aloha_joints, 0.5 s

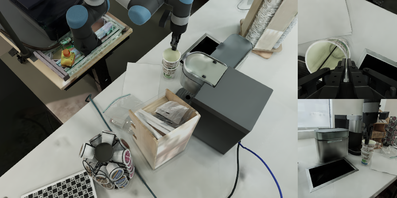R joints -173 -82 97 -107 -97 165, 530 165 186, 4 -12 -99, -37 92 -12, 4. Camera 935 -486 1105, -30 35 -89, 75 66 1
[-3.028, -1.431, 1.700, -1.872, -1.693, 2.872, 0.05]

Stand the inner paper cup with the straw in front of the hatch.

[-3.028, -1.448, 1.640, -1.796, -1.693, 2.872, 0.05]
